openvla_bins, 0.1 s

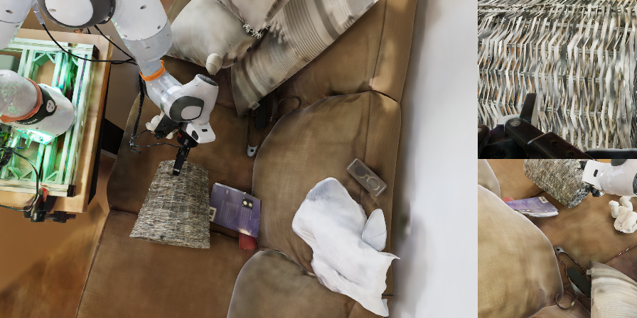R -214 30 1091, -36 77 52, 6 -54 84, 88. Camera 1406, 0 -15 -99

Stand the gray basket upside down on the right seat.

127 133 123 133 129 128 255
